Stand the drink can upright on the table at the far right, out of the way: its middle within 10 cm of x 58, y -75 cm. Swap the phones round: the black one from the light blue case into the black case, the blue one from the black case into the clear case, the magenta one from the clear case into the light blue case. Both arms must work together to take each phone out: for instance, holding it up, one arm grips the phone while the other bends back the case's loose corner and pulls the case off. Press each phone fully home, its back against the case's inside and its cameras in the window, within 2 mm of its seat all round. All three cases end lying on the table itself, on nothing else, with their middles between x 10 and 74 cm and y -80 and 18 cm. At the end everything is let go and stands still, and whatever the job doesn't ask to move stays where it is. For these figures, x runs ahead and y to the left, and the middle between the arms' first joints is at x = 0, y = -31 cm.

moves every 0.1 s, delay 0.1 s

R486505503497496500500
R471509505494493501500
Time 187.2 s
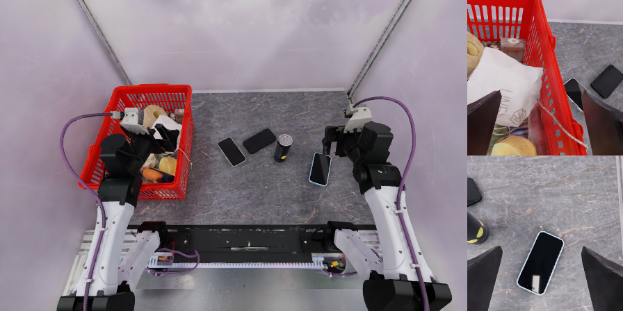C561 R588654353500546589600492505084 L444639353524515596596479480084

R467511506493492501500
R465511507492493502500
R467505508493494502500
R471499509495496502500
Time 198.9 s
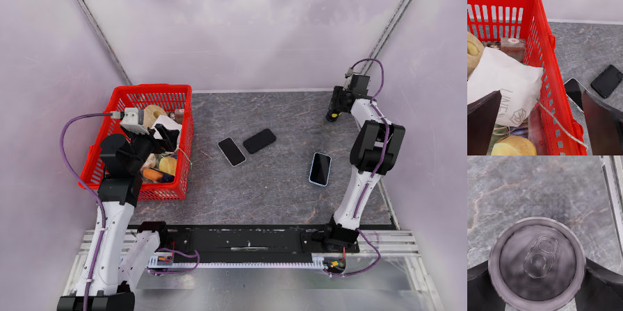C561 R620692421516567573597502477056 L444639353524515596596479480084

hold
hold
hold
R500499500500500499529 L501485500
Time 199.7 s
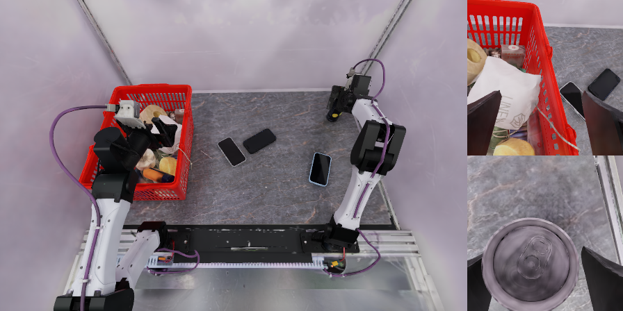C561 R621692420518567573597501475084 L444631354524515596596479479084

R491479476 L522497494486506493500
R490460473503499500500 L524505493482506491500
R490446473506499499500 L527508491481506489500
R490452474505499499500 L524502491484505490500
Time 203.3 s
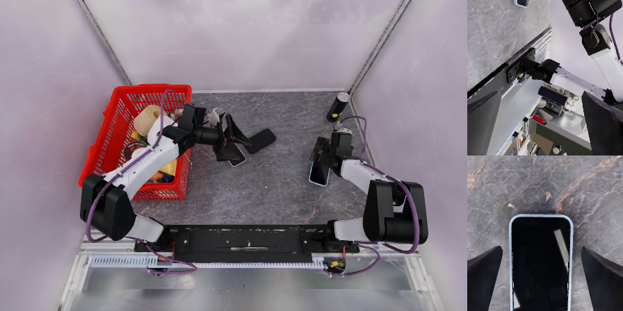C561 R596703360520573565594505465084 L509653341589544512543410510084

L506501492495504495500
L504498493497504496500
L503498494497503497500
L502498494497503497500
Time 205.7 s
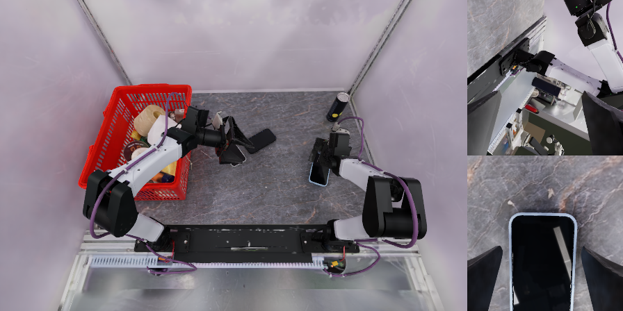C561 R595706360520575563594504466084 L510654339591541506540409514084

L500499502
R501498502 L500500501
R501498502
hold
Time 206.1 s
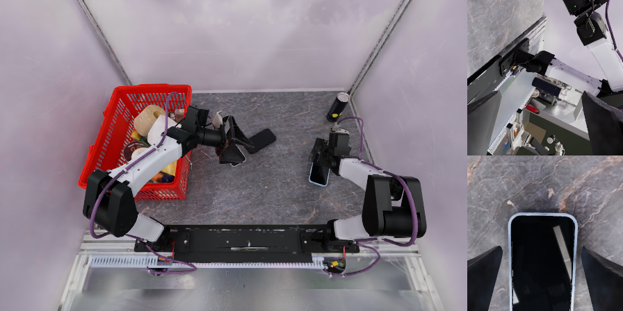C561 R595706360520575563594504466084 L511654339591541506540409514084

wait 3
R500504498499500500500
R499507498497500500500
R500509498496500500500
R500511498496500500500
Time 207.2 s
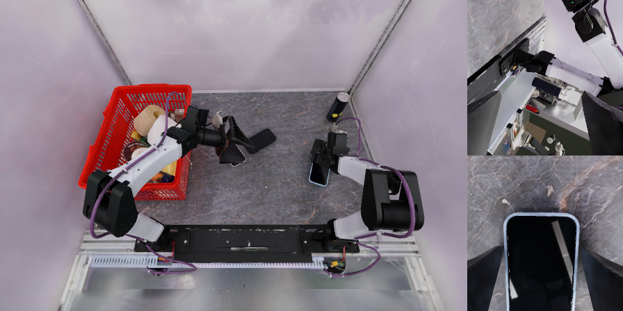C561 R595710360520578560594502466084 L511654339591541506540409514084

R500504500
R500502499
R499502498
R499502498
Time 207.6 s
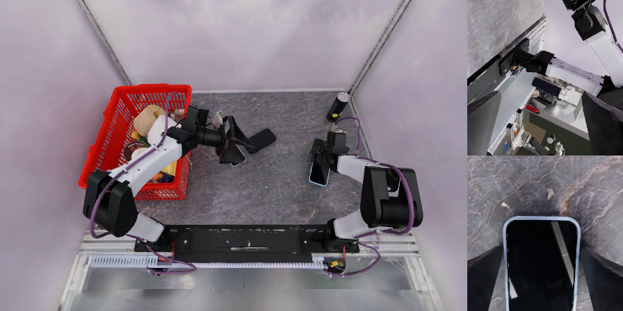C561 R595710360520578560594502466084 L511654339591541506540409513084

R500502498
R499502498
R499502498
R499502498
R500502498
R500502498
R499502498
R499502498
R500502498
R500502498498500500460
R500502498498500500460
R499502498499500501460
R499502498499500501460
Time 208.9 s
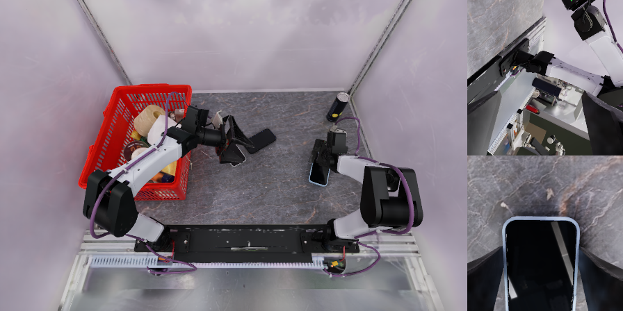C561 R595710360520578560594502465075 L511654339591541506540409513084

R499502498499500501460
R499490498503500500490
R499477498507500500490
R496469496511497501490
R493460496514494501490
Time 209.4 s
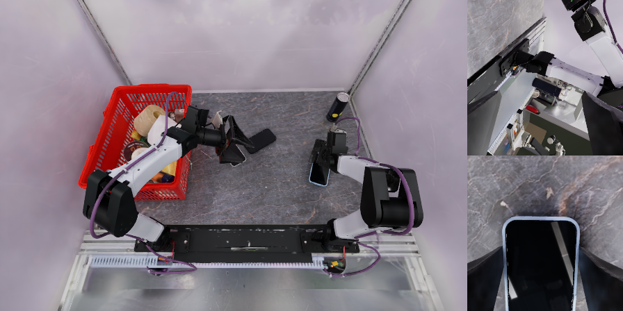C561 R595710360520577560594502466075 L511654339591541506540409513084

R486461496514486502490
R480466496512480503490
R475475493510474503490
R473479491508471503490
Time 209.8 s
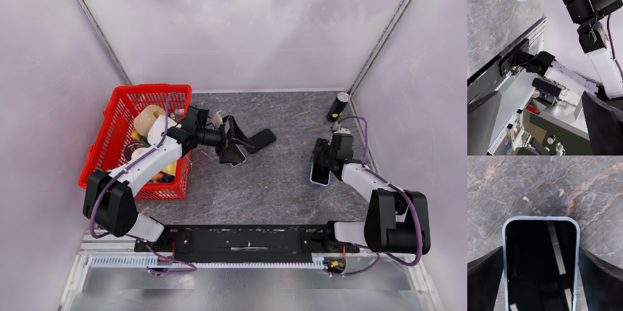C561 R591700358512571570597508476075 L511654339591541506540409513084

R472479490508470503490
R472477491509469503490
R471476491510468503490
R470476490510468503490
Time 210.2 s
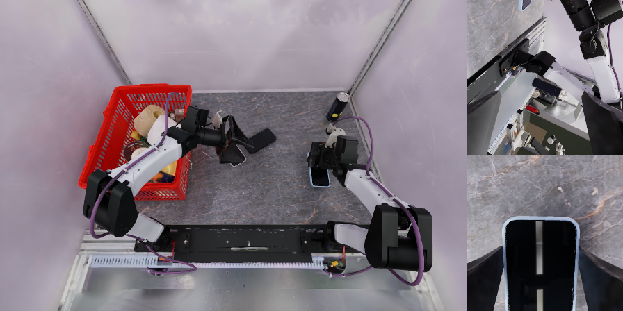C561 R584696355490568573599512502075 L511654339591541506540409513084

R469477489510467503490
R468477488510467504490
R469475488510467504490
R469472489511467505490
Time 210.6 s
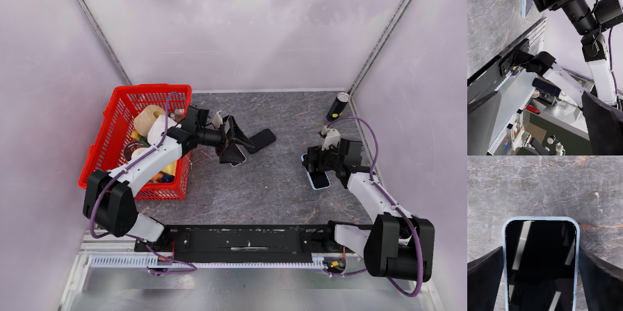C561 R576694352468565569594515529075 L511654339591541506540409513084

R468468491512467505490
R468463494514466505490
R468461495515466506490
R468463493514466506490
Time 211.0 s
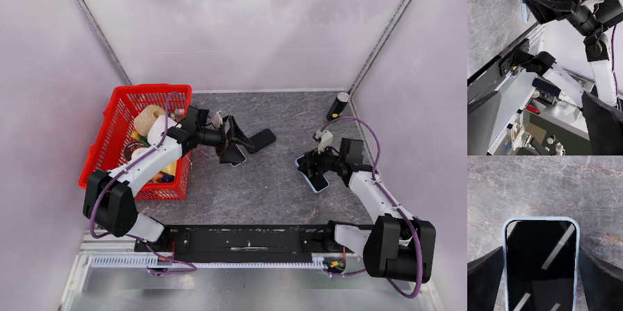C561 R569690348448561559582517554075 L511654339591541506540409513084

R467467490512466507490
R466470487511466507490
R465470486511465508490
R465469484511465508490
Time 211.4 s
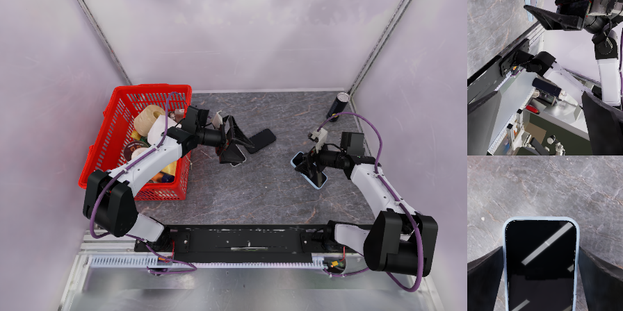C561 R562685346431556546564515576075 L511654339591541506540409513084

R465468483511465509490
R465468482510466509490
R465468481510466510490
R466469480509466510490
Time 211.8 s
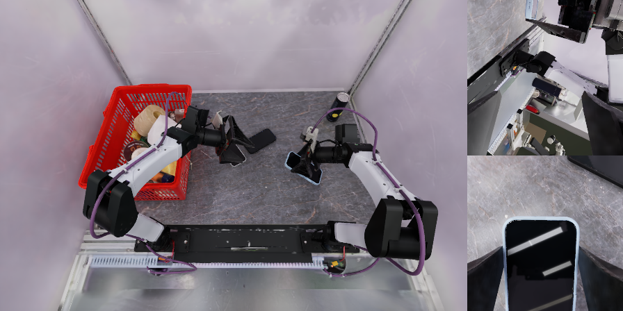C561 R554681344419552527538512592075 L511654339591541506540409513084

R467469478508467511490
R467468477507467511490
R467468476507468512490
R468467475506469513490
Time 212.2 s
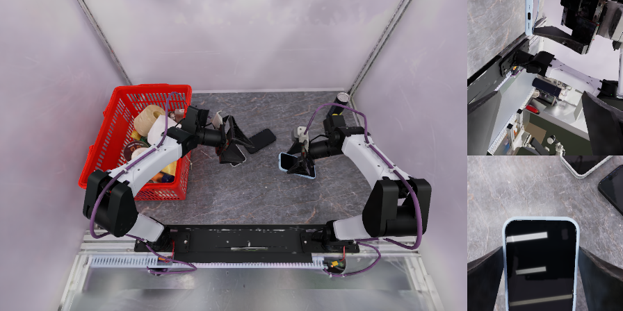C561 R546677341413550502507507599075 L511654339591541506540409513084

R468466475505472513490 L505502500500501500460
R470466475503477512490 L508503499499502500460
R475468478501483512490 L509504499499502500467
R478470481500490511490 L509504500499502500493
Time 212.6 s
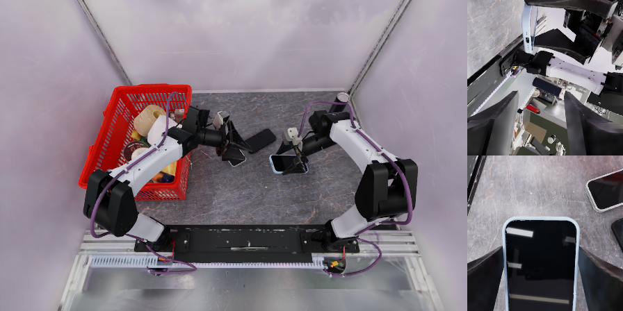C561 R538673337415548480478501598075 L511655339591541505540409513044

R480472485498496510490 L508502501
R481473488498499509490 L507500502500501500500
R482472490498500509490 L507499502
R483471492499501509490 L506499502
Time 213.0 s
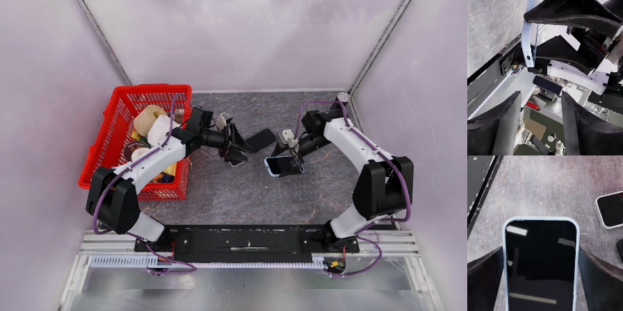C561 R534671334416547473471502596075 L513656338591542503541410514039

R484470493500502510490 L506498503501501500500
R484468493501502510490 L506496503
R484467493501501510490 L506496503
R487470492500501510490 L506495503
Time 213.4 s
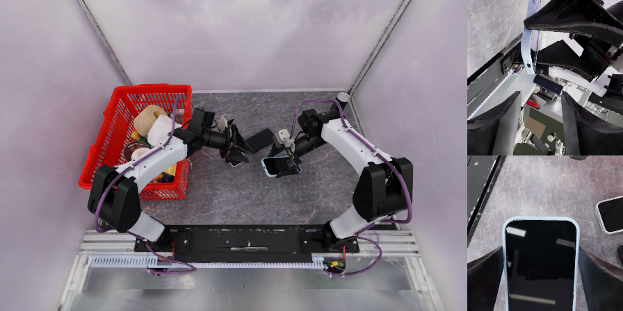C561 R531670333416547473471502596075 L514658338591542502542410515039

R490472493500501510490 L505493504
R492473495500501510490 L504493504
R492473494501501510490 L504493505
R492473494501501510490 L504493505
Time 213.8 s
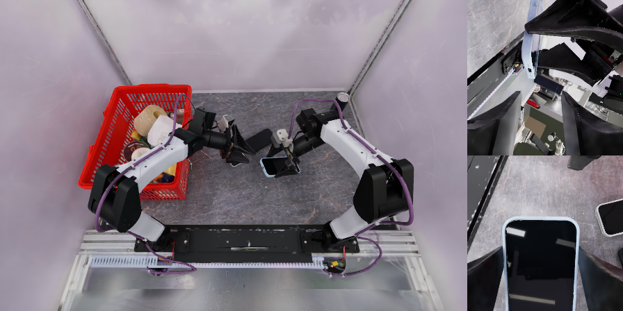C561 R530670333416547473471503596075 L514658338590543502542410515039

R492473494501501510490 L504493504
R493475494501500509490 L503494503
R494481496500500508490 L501497501
R495489497499500505490
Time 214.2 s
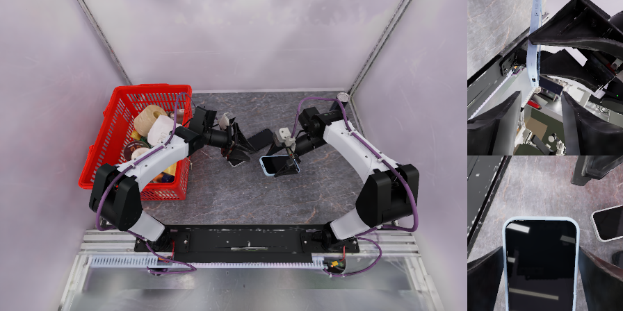C561 R529665332414544475472499596075 L515656339591542502541410513039

R497496497498500503490
R499499498
hold
R501502499
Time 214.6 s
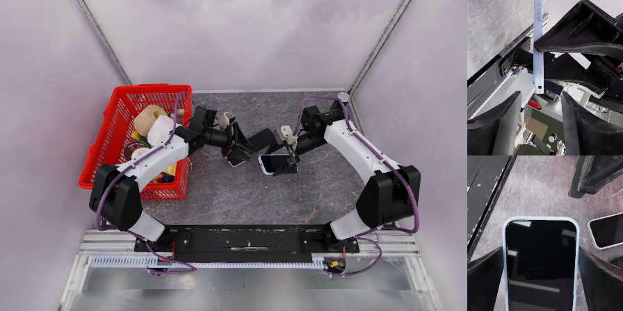C561 R528663332412540475472499596075 L515656339591542502541410513039

R501502499
R501502499
R501502500
R501502500
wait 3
L504504497499502501500
L508507495498504501500
L512509493498505502500
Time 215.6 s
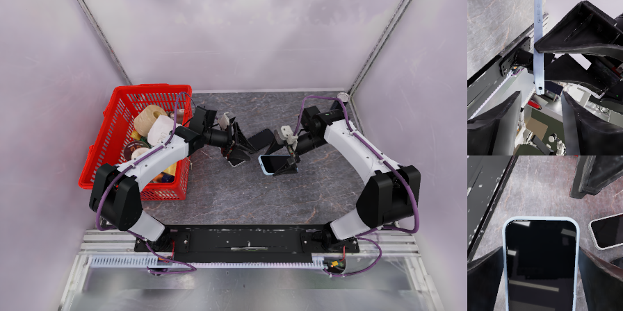C561 R528663332412539475472499596075 L515657339591542502541410513039

L514509492498506501500
L517505493499506501500
L518505495499506501500
L514502497500505500500
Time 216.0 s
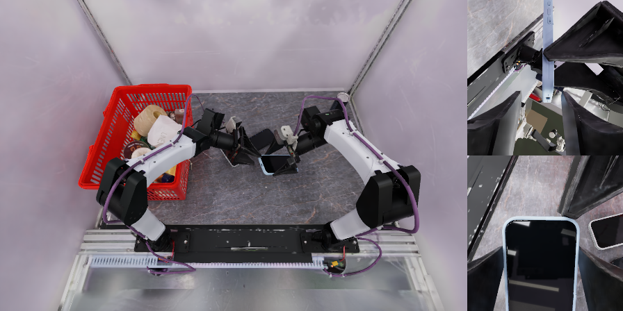C561 R528663332412539475472499596075 L520661337590544496544411514039

L512502497500504500500
L511502497500504500500
L512501498500504500500
L510500498501504500500
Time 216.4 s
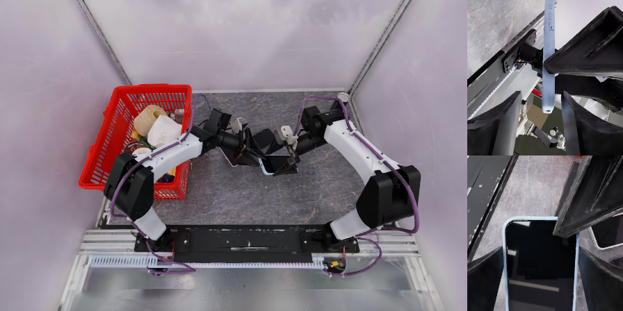C561 R528663332412539475472499596075 L524663336589545492545412514039

L508500498500503500489
L507499498500503500489
L508500497500503500492
L509501497500503500500
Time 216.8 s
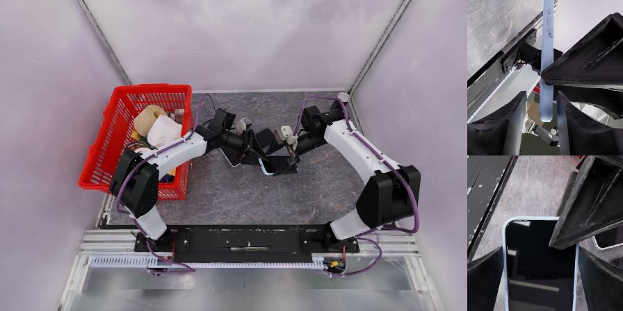C561 R528663332412539475472499596075 L527664336589545490546412513029

L508502496500503500500
L506500498
L504498499
L503496500
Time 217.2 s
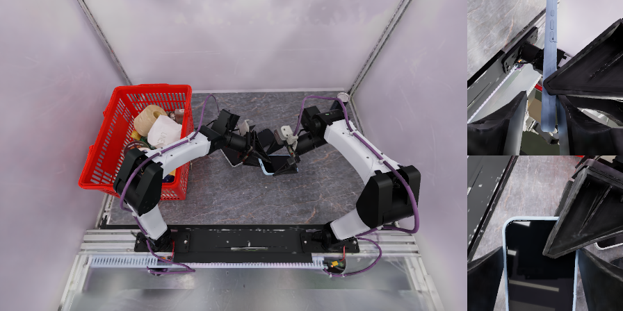C561 R528663332412540475472499596075 L528665336588546488547413513029

L502496500
L502496500
L502496499
L502497499
L501498499
hold
